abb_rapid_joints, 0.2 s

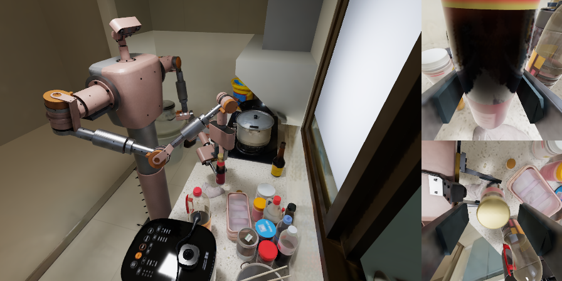R joints 163 -104 -120 -56 30 124 -20, 498 -61 287, 0 0 -100, 86 -51 0, 54. L joints -95 -90 152 -95 29 31 -35, 497 -56 178, 67 -66 -33, -70 -71 0, 49. Camera 718 -812 907, -28 78 -56, 94 34 0
T_ROB_R: MoveAbsJ [162.8,-103.7,-119.5,-56.1,29.5,124.0,-19.6], vmax, fine, tool0;
T_ROB_R: g_MoveTo 54.3;
T_ROB_L: MoveAbsJ [-94.7,-89.8,151.8,-94.8,28.9,31.0,-35.4], vmax, fine, tool0;
T_ROB_L: g_MoveTo 48.6;

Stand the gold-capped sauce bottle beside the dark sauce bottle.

T_ROB_R: MoveAbsJ [162.2,-103.0,-118.9,-58.3,29.9,124.1,-19.3], vmax, fine, tool0;
T_ROB_R: g_MoveTo 54.2;
T_ROB_L: MoveAbsJ [-94.4,-89.8,151.5,-94.6,29.3,29.9,-35.5], vmax, fine, tool0;
T_ROB_L: g_MoveTo 6.4;
